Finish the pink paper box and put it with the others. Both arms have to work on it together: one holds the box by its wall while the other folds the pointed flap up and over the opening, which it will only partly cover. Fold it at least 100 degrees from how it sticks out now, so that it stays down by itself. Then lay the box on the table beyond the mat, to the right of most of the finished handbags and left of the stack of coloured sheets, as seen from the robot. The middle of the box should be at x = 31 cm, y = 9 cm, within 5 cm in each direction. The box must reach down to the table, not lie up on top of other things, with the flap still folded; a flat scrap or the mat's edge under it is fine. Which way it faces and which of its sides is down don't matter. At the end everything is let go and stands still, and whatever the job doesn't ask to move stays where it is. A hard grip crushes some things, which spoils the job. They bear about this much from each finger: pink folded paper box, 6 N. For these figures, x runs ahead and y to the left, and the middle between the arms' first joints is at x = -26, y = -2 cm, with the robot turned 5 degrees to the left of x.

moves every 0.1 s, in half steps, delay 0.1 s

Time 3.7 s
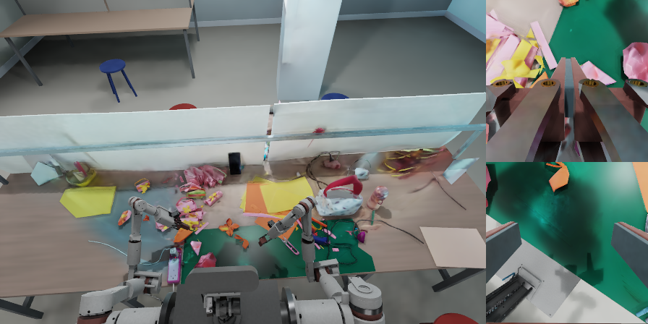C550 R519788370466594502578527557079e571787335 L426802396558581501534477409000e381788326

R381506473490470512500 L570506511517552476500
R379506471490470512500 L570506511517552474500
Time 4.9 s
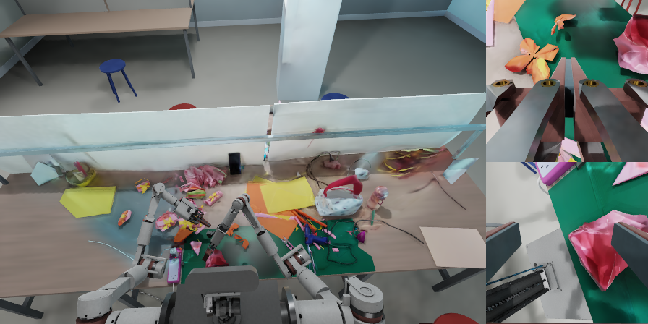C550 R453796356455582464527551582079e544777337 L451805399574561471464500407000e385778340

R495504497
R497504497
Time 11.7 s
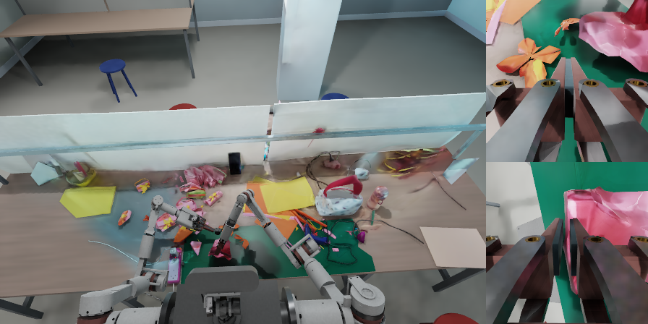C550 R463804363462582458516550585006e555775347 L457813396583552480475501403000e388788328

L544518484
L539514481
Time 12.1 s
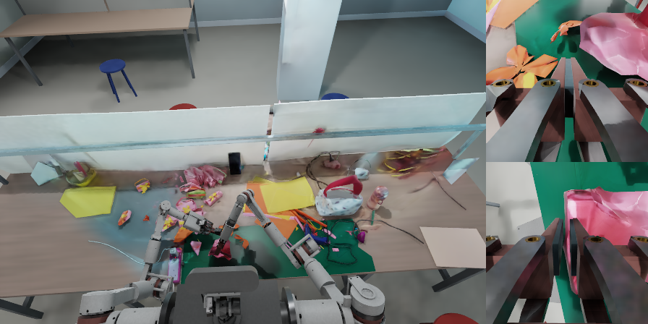C550 R463804363462582458516550585006e555775347 L466816393583552481476503403000e393790324

L512484491
L503478497
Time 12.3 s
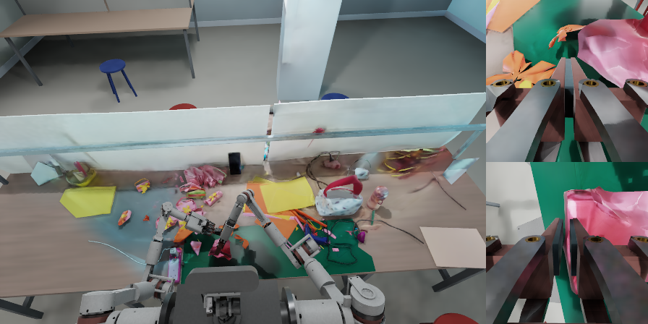C550 R463804363462582458516550585006e555775347 L468815392583552481476503403000e395791323

L500474498
L500474498e486498503
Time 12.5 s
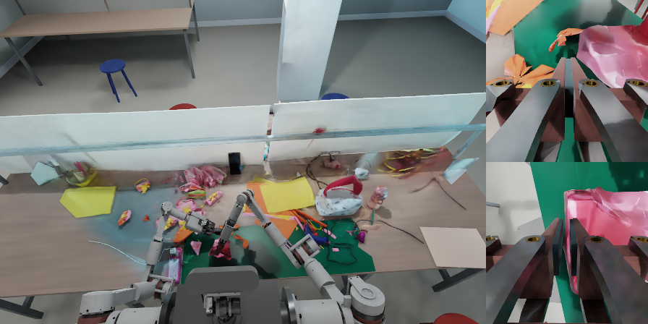C550 R463804363462582458516550585006e555775347 L468814391583552481476503403000e395791323

L501474496e486498501
L496474491
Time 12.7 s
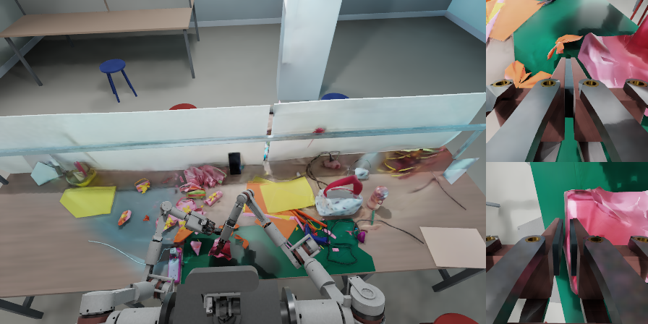C550 R463804363462582458516550585006e555775347 L469811390583552481476502403000e394791323

L497472488
L498476482
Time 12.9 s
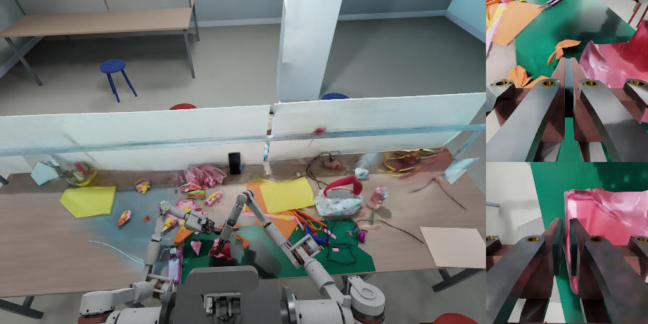C550 R463804363462582458516550585006e555775347 L469807390583552481476503403000e393791323

L499482476
L498488472
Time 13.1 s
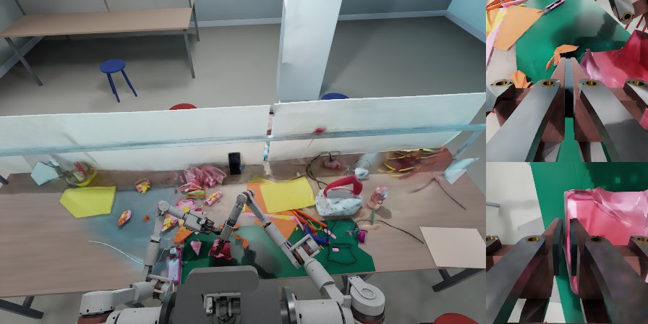C550 R463804363462582458516550585006e555775347 L468805388583552481476503403000e393791322

L497492470
L498496472
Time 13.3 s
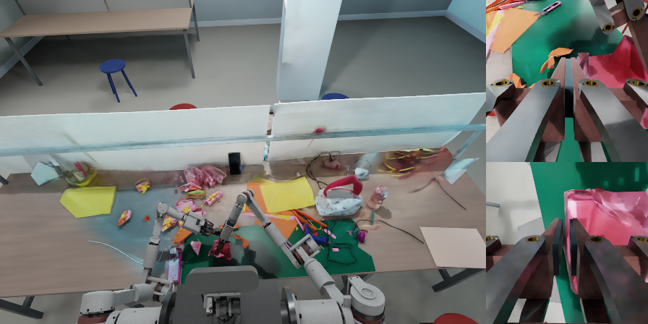C550 R463804363462582458516550585006e555775347 L468803385583552481476503403000e393792320

L498500474
L499502478
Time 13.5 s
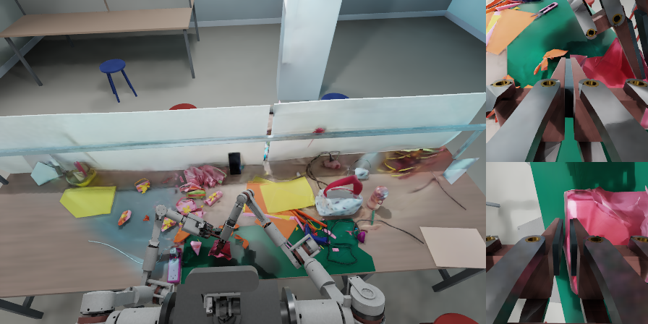C550 R463804363462582458516550585006e555775347 L468803382583552481476503403000e393794318

L498502482
L493494495
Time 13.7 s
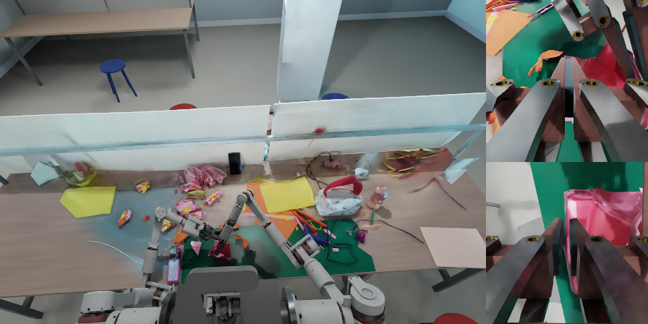C550 R463804363462582458516550585006e555775347 L468803380583552481476503403000e393794316

L490486508
L479480515
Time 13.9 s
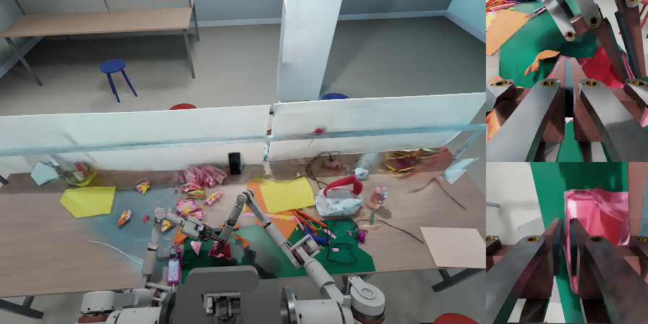C550 R463804363462582458516550585006e555775347 L467802379583552481476503403000e393795316

L468474521e475486524
L449470530
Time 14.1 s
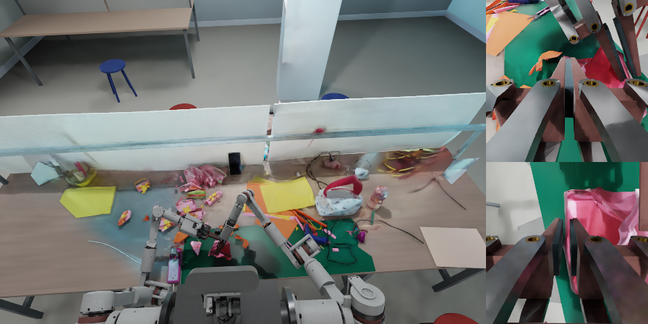C550 R463804363462582458516550585006e555775347 L465800381583552481476503403000e391793318

L434472533
L435474533
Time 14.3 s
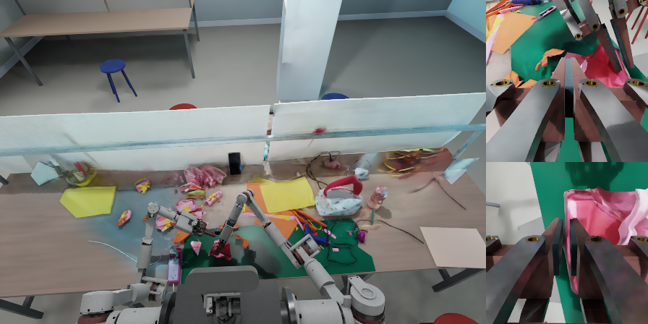C550 R463804363462582458516550585006e555775347 L459797384583552481476503403000e387791321

L443474529
L462482521
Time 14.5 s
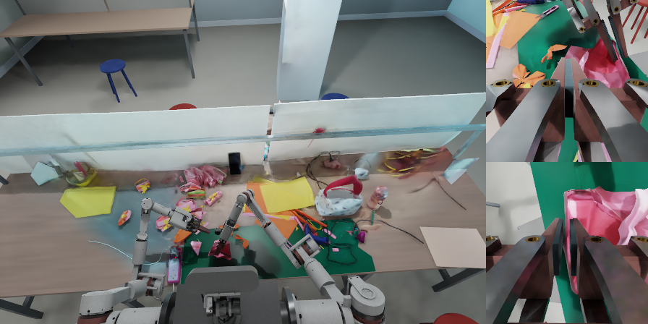C550 R463804363462582458516550585006e555775347 L452794387583552481476502403000e384789325

L476490513
L489496505
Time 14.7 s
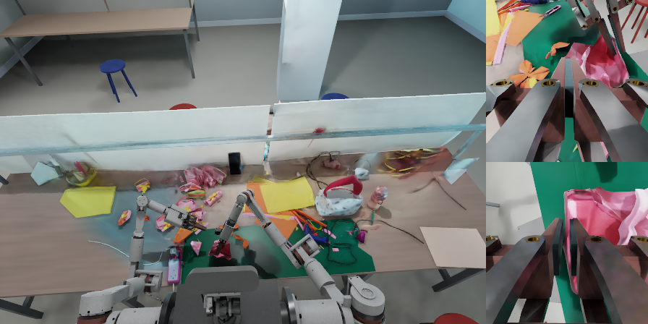C550 R463804363462582458516550585006e555775347 L448792389583552481476502403000e382787327

hold
hold
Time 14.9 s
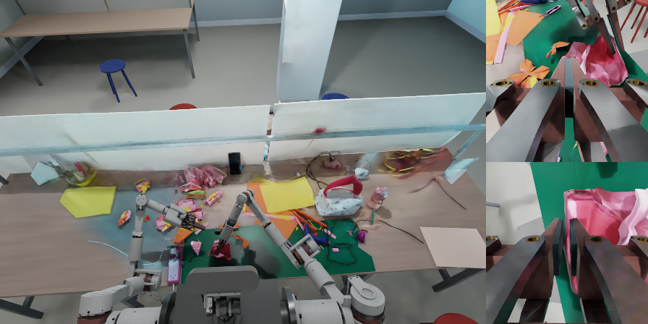C550 R463804363462582458516550585006e555775347 L447792389583552481476502403000e381787327

hold
R498500509500504500500 L490496500502500500540
R496498517500508500500 L480494500502500500540
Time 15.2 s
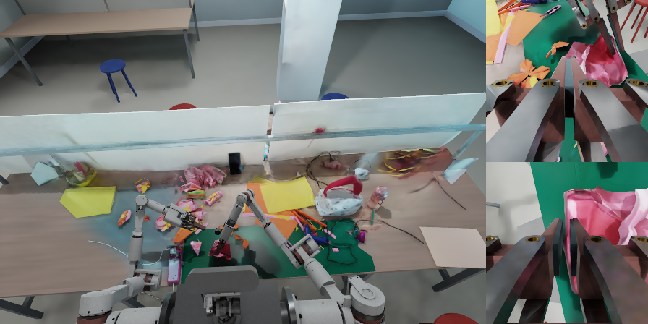C550 R463804363461582459516550585006e555775347 L447792389583552481476503403004e381787327

R494496536500516500500 L459490501500500500540
R491494553500522500500 L443486500500500500540
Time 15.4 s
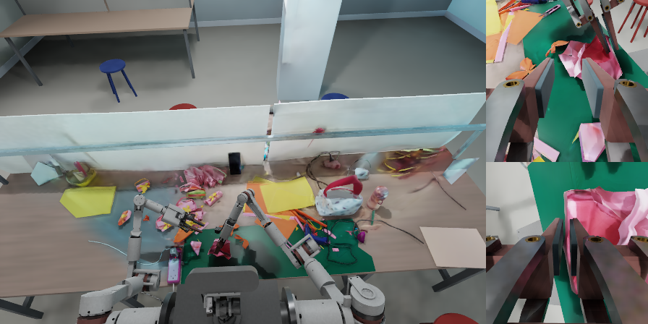C550 R463804365459582460520551584006e555774347 L444791389583552481476503403034e379787327

R490492576500532502500 L418480502500500500537
R486492587500538500500 L406478500500500500524
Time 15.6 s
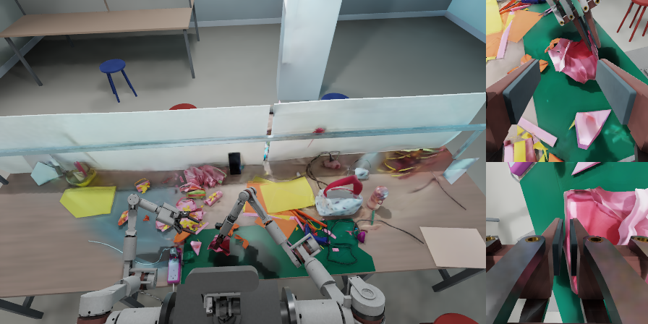C550 R461803372455582464528551581006e555774348 L437789389583552481476503403061e375785327

R488494593500540500500 L398476502500498502509
R486494593500540500500 L402476501
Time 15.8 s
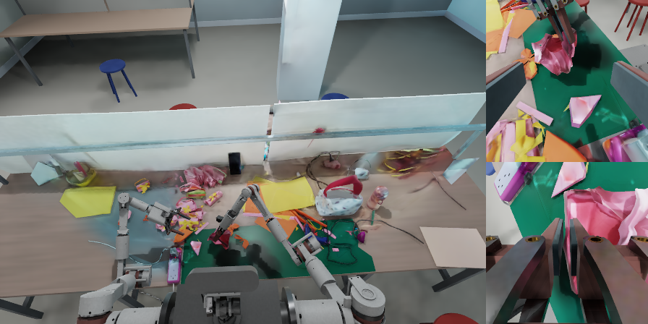C550 R460803382450582472540551576006e556772349 L427787389583552480476503403076e369783328

R488498593500540500500 L416478502
R485500591500538500500 L431482501
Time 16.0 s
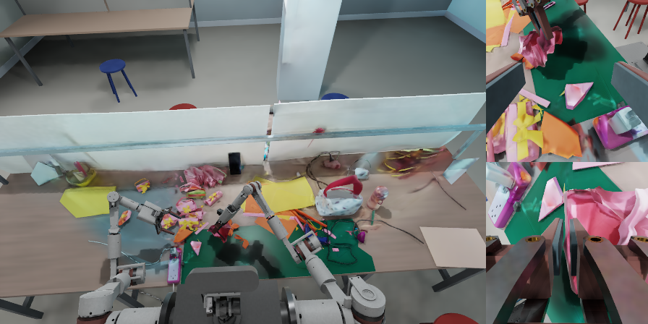C550 R458802393447582480552551569006e556771351 L417784389583552481476503403077e364781329

R485506591500538500500 L453488500
R488510593500540500500 L472494502
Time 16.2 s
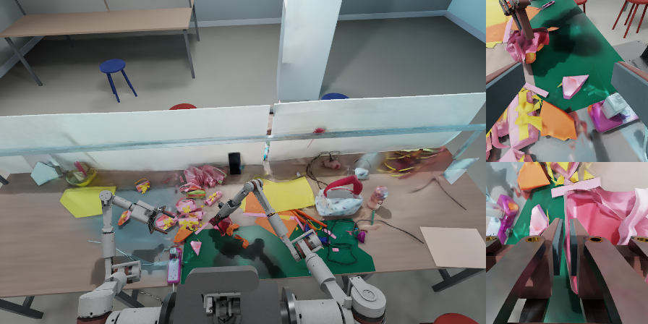C550 R457803404444582489562550560006e555769352 L410783388583552481476503403077e360779329

R486510587500538500500 L486498501
R487510581500534500500
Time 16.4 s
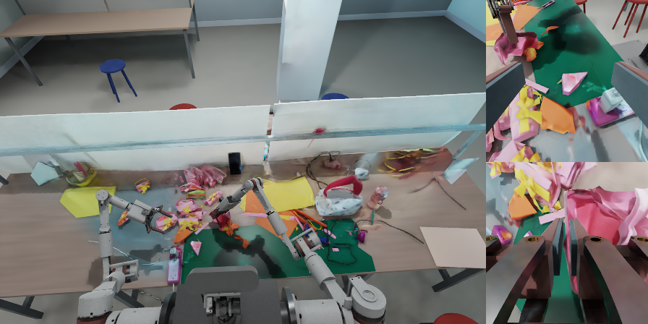C550 R455804414443582498571550550006e554767353 L408782389583552481476503403077e359778329

R489512562500526500500
R492512547500520500500
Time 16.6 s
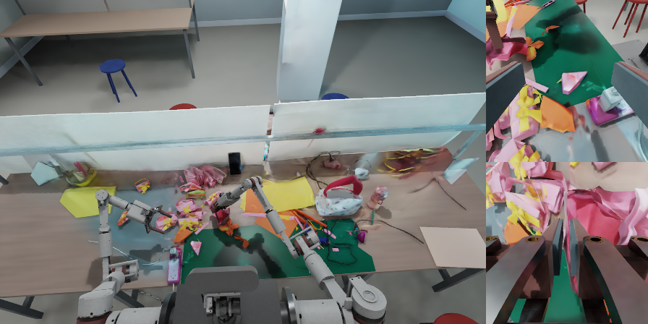C550 R454805423443582505576550541006e553766354 L407782389583552481476503403077e358778329

R496518528500512500500
R499518513500506500500
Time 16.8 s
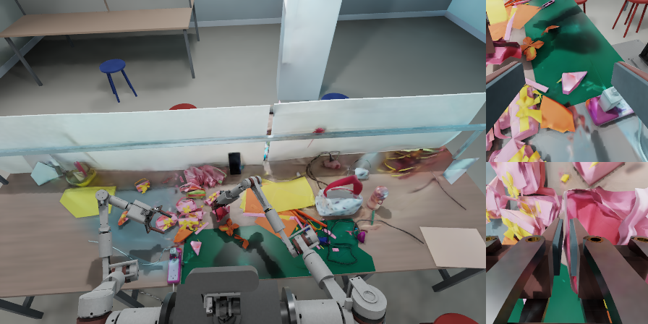C550 R453807427444582508579550535006e552765355 L407782389583552481476503403077e358778329

R499520504
R500522500
